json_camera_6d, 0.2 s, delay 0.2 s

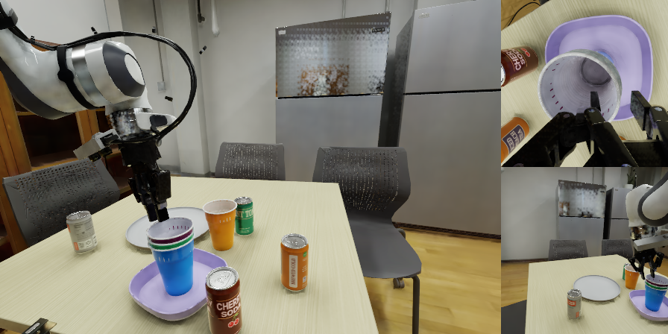R -195 102 515, 24 97 7, -74 14 65, 35. Camera 384, -4 -97 -26
{"arm": {"position": [-0.195, 0.102, 0.515], "rotation": [-0.624, 0.208, -0.753, -0.744, 0.135, 0.654], "gripper": 0.035}}

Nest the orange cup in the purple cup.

{"arm": {"position": [-0.162, 0.037, 0.565], "rotation": [-0.590, 0.230, -0.774, -0.756, 0.179, 0.630], "gripper": 0.051}}
